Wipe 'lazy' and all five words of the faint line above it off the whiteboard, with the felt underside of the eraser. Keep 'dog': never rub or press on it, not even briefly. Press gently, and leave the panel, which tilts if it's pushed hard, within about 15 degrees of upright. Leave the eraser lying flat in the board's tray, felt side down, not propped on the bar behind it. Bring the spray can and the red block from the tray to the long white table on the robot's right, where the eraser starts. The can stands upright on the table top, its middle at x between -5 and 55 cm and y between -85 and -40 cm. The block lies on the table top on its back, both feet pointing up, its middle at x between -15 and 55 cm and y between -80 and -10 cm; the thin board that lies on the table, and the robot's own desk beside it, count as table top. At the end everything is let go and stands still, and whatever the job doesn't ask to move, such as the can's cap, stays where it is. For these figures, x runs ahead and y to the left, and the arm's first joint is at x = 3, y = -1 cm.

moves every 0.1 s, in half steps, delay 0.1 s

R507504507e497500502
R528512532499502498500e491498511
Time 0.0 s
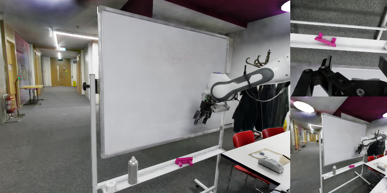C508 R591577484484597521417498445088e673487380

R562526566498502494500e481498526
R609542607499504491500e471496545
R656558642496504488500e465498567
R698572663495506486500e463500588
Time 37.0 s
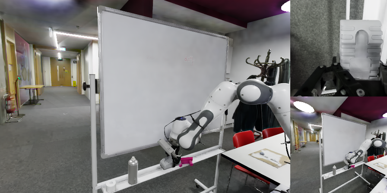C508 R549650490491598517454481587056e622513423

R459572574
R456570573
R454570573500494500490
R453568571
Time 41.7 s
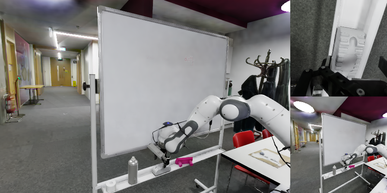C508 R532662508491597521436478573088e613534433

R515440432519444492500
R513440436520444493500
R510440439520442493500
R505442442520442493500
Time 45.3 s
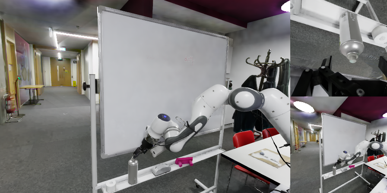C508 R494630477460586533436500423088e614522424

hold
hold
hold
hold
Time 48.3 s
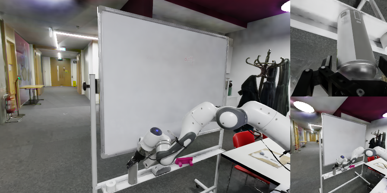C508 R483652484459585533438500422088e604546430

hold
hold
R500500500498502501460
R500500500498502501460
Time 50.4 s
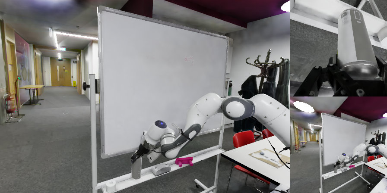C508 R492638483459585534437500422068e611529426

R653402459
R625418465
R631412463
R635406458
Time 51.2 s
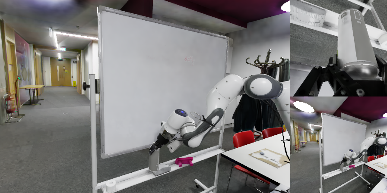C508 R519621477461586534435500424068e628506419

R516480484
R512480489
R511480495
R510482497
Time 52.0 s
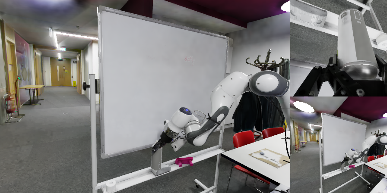C508 R521618475459585533437500422068e632503417

R496506501
R497504502
R497504502
R497504502
R497504502
R497504502
R495504504
R497504502
R495504504
R495504504
R495502504
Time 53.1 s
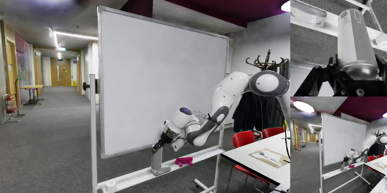C508 R521619475459585533437500422068e632503418

R495500504
R495498504
R495498504
R505500511e502500503
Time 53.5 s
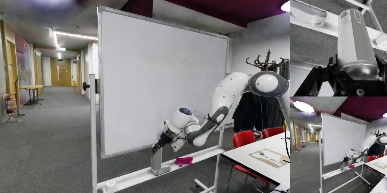C508 R521619476459585533437500423068e632503418

R532502538500508500490e511498509
R574504582497516500490e526494519
R626504631496526501490e544488527
R687508671494536502490e566484534
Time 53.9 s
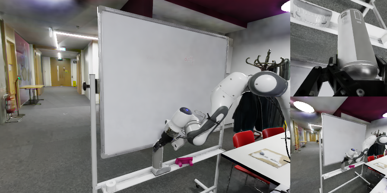C508 R527619485461585536431500427068e634503421

R746508692494542502490e583478534
R695504631496532501490e569478517
R732498624496536501490e582470508
R774492614494544502490e591466496
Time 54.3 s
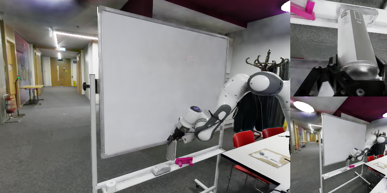C508 R559622515469585542418498443068e643502427

R719488575496534501490e575466488
R779488580497542500490e590464482
R831490567498552501490e597462474
R760490537498540501490e576468472
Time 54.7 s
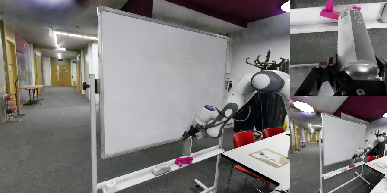C508 R592623532477586546408496461068e653500430

R810492521500548500490e585466464
R702490490498532501490e555472463
R761492475498544501490e565470453
R815492451500554500490e574468445
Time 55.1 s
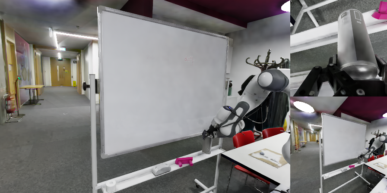C508 R639624540490586551401496487068e666498429

R754490448500542500490e559472448
R789492418500548497490e560470440
R790492386500552497490e554470432
R709490399500540497490e534474438
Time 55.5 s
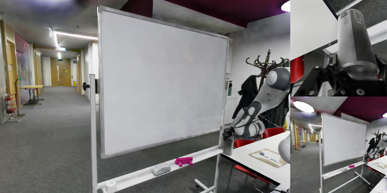C508 R685624535504585552401496514068e676496425

R718490375500542497490e534474434
R705490357500542497490e529474430
R706492337499546496490e529476427
R689492332498542494490e523476429
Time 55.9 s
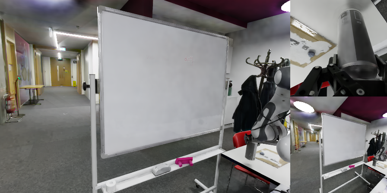C508 R721625519519585549408498538068e682494420

R639492351499534496490e514478433
R577490391499522498490e506482444
R530488432500512500490e498484457
R499488461
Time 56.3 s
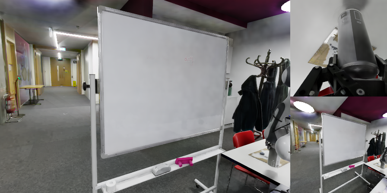C508 R741626502528585545415500553068e686493415

R486488478
R486488478
R491490477
R494490475
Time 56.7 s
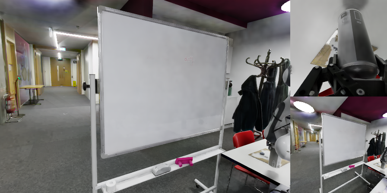C508 R740625502527585545415499553068e686492414

R494490477
R496490484
R497494492
hold
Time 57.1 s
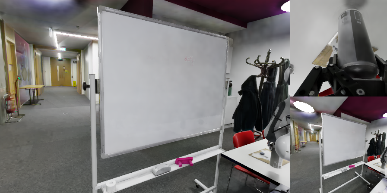C508 R740624499528585545415500553068e685491411

hold
R501504504
R502504503
R502504503
R502504503
R502504503
R502504503
R502504503
R502504503
R502504503
R502504503
R502504503
R502504503
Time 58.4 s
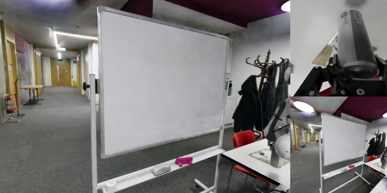C508 R740624499528585545415500553068e685491411

hold
hold
hold
R497514500
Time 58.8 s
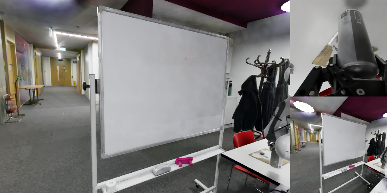C508 R740624499528585545415500553068e685491412

R497526500
R497536500
R500536503502498499490
R499530506
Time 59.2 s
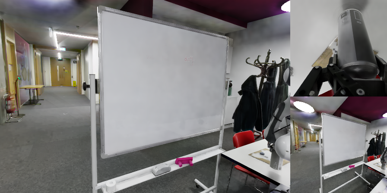C508 R740628498527586543415500553068e686493414

R500526507
R500520507
R500518507
R500516507505500496490
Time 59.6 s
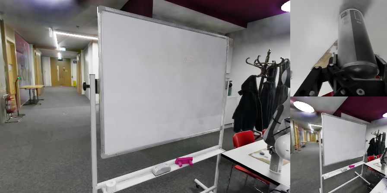C508 R740632498527586543415501552068e688494418

R499512506
R499508506
R499502506
R499498506
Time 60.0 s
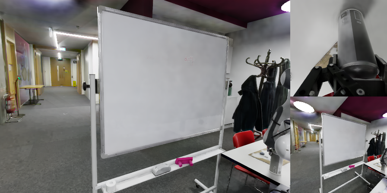C508 R740635498527586543415501552068e689496420

R499496506
R498494504
R497496502
hold
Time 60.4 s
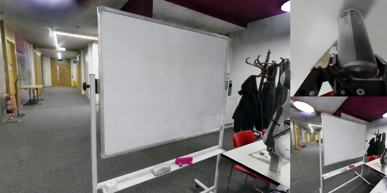C508 R740634499528585545415501552068e689496421

R498500497
R498500494
R500500493
R499500496
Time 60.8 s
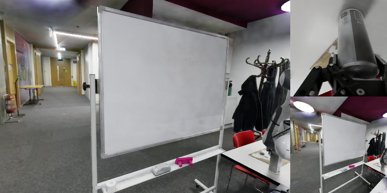C508 R740634499528585545415501552068e689496421

hold
hold
R499498498500498500520
R499498498500498500520
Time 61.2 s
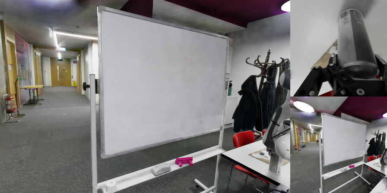C508 R740634499528585545415501552068e689496421

R499498498500498500520
R499500498500498500515
R498500497498498501505
R498502497
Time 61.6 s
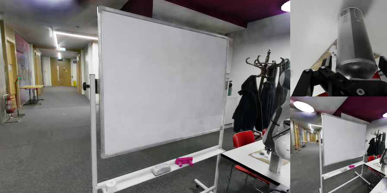C508 R740634499529584546415501552088e689496421

R498502497
R498502497
R498502497
hold
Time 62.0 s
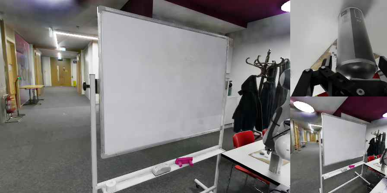C508 R740634499529584546414501552088e689496421

hold
hold
R492464489
R485428476
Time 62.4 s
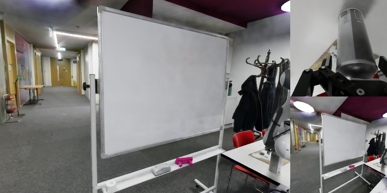C508 R740634499528584545414501551088e689495420

R478392466
R474370457
R468360452
R461362449
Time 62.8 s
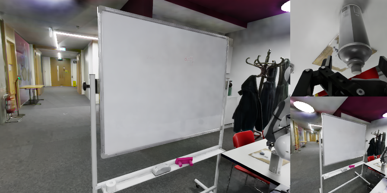C508 R738622496528585545414501552088e682490408

R471400457
R484440464
R492476479
R496498491
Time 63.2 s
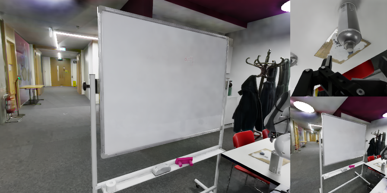C508 R734606491528584545414502551088e670487389

R499506498
R502504503
R502502506
R502502506
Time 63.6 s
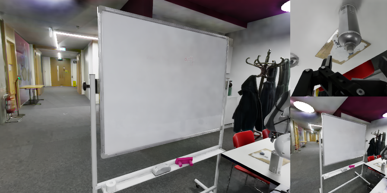C508 R734606490528585545414501552088e669487387

R500502507
R500502507
R500502507
R500502507
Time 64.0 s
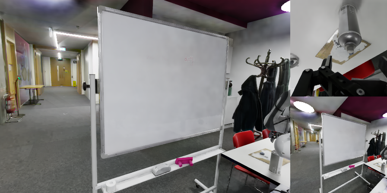C508 R734607490528585545414501552088e669487388

R500500507
R502500506
R501500504
hold
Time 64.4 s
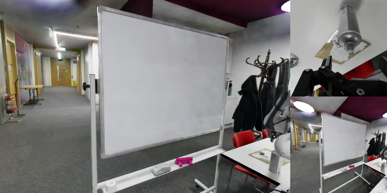C508 R734607491528585545414501552088e669487388

hold
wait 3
R497500502e500500500
R487502512501498502500e504500505
R471506531502496503500e511500515
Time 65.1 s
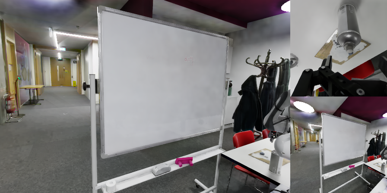C508 R734607491528585545414501551088e670487389

R452512549502492506500e519500526
R433520568503490508500e525502541
R413530585503488510500e529504558
R395538597504488512500e529506575
